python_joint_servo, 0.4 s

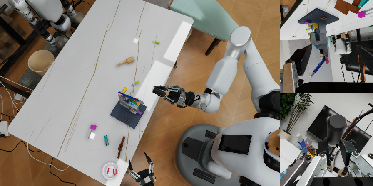R joints -152 -35 95 137 42 -15 77, 499 -66 338, 91 27 32, 3 -81 58, 23. L joints -28 12 70 -125 112 -11 -22, 452 235 160, 68 -61 -40, 71 69 15, 85. Camera 450 205 1100, 13 -28 -95, -91 -41 0
right.servo_j([-2.650, -0.615, 1.663, 2.391, 0.727, -0.261, 1.339])
right.gripper.move(0.023)
left.servo_j([-0.488, 0.210, 1.218, -2.189, 1.959, -0.185, -0.377])
left.gripper.move(0.085)

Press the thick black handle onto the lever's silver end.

right.servo_j([-2.592, -0.690, 1.752, 2.423, 0.962, -0.348, 1.169])
right.gripper.move(0.000)
